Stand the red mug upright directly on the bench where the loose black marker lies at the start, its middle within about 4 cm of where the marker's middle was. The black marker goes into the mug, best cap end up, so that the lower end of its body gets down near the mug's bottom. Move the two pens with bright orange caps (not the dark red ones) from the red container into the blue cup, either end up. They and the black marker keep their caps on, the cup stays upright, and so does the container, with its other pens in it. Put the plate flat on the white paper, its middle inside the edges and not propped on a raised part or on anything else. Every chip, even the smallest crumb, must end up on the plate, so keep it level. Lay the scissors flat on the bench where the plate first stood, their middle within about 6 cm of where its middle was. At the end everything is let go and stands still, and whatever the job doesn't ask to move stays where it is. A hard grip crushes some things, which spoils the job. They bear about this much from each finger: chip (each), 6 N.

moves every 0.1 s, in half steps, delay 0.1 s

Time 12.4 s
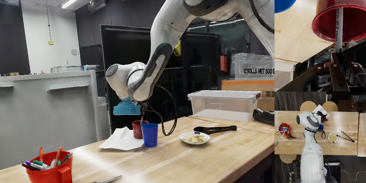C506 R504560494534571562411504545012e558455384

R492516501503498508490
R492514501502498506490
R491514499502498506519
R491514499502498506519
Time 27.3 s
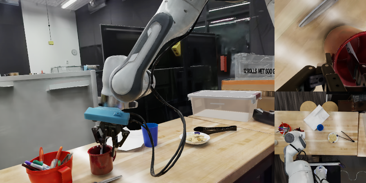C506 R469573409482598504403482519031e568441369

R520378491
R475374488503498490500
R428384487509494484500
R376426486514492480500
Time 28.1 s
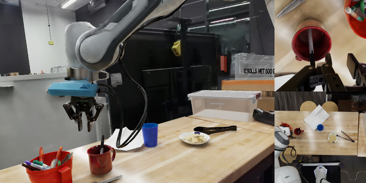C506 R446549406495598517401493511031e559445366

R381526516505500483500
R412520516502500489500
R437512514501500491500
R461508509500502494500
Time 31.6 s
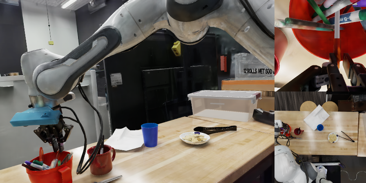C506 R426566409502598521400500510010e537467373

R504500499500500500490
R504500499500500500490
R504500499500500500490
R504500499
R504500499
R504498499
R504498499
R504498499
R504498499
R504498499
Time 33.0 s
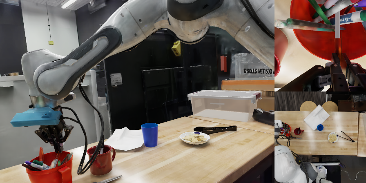C506 R426567409502598521400500510010e537466373

R502484518
R504470535
R507450561
R507432582
R508424588
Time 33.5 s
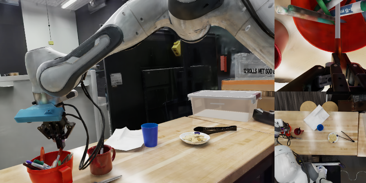C506 R427562415501598522401499511010e539465374

R504422585
R500434568495498498490
R497446552494498496490
R501452538494498496490
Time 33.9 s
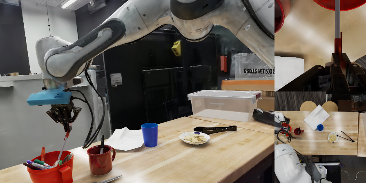C506 R430551429502597524401499511010e541464377

R503456533495498498490
R523442530499502496490
R544424529504506494490
R583402537513508494490
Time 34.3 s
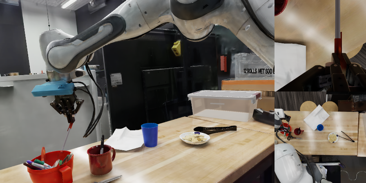C506 R432545435503597526401500513010e543462377

R612386541518510492490
R649402550524514490490
R672424556528518488490
R688458559528518488490
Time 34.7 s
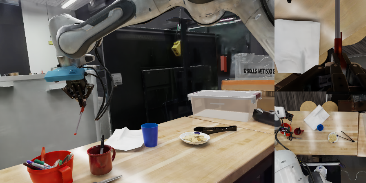C506 R448529444508593536402501519010e552452373

R689482561528516490490
R686496560527514493490
R684498559528514495490
R679496556528514495490
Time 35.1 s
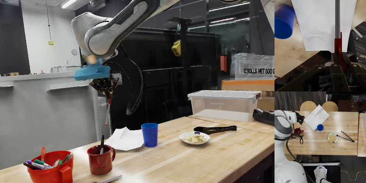C506 R476528456518586547404504529010e565442368

R674492556528512496490
R658490551525510498490
R641490546523508498490
R612488537519506500490
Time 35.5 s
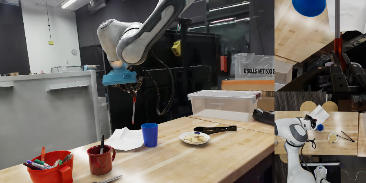C506 R502528465525578557407503537010e576436362

R588488533517506500490
R555486523513502500490
R532486519511500500490
R508486512507498502490
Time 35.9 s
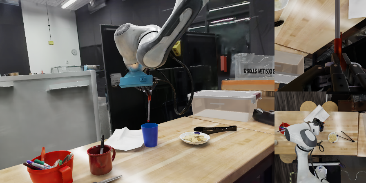C506 R516528469528574561408502540010e581434359

R494484508
R488484508
R486484509
R484484510
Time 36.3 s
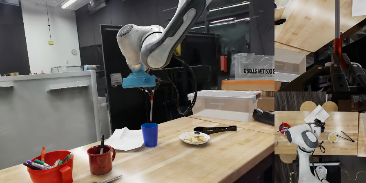C506 R517528469529574561409502540010e582433358

R484484510
R486486509
R490488508
R492492507
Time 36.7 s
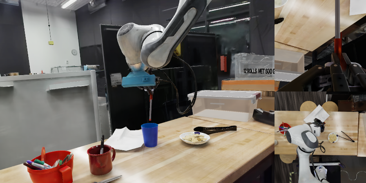C506 R516527470527573562408500539010e582433358

R494496506
R495500504
R497502503
R499504503
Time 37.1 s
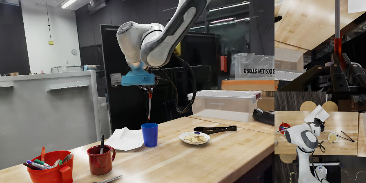C506 R516526470526573563408499539010e582433358

R499504503
R499506503
R499504503
R498504501
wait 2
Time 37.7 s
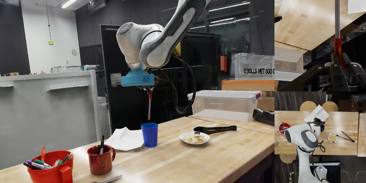C506 R515527470527573563408500539010e582433359

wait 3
R501516497
R501534497
R501562497
R501584496
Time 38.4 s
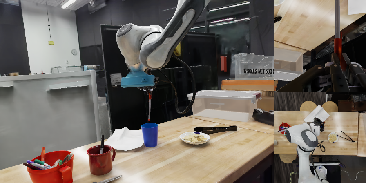C506 R515529471527573563408502538010e581434360

R499600492
R499606490
R499598490
R499588490
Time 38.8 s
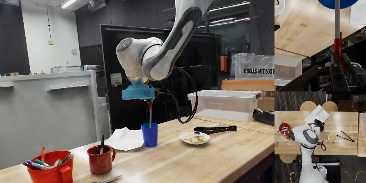C506 R515543470528573563408503538010e577436365

R499566492500504506490
R499550492500502506490
R499528492502502506490
R500514494
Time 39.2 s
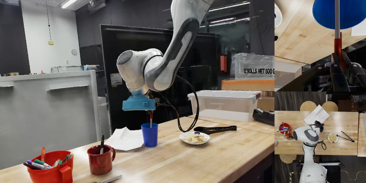C506 R515552470528573562408503539010e574438368

R500506494
R500502494
R500502494500502506516
R502502493499502504516
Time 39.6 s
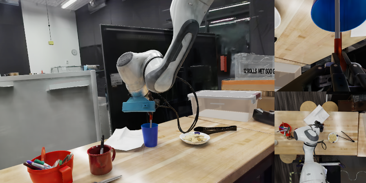C506 R514553470528573563408501539010e573439369

R504502492499502503516
R504500494501500502508
R504500494
R503496497
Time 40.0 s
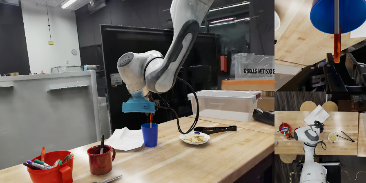C506 R514553469527573563408500539026e573439369

R503494497
R502494499
R502496499
hold
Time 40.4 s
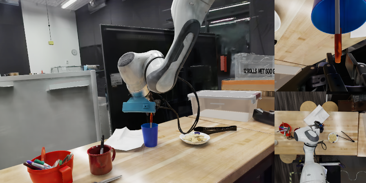C506 R515553469527573563408500539026e574438368

hold
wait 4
R497480497
R495458491
R476430474496498499500
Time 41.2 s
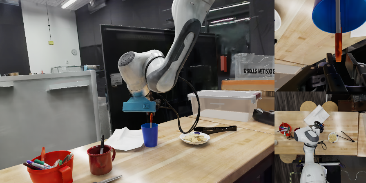C506 R515552469526573563408499539026e575438367

R457408456493494498500
R416430430486484496500
R381460412481476494500
R358494401477470493500
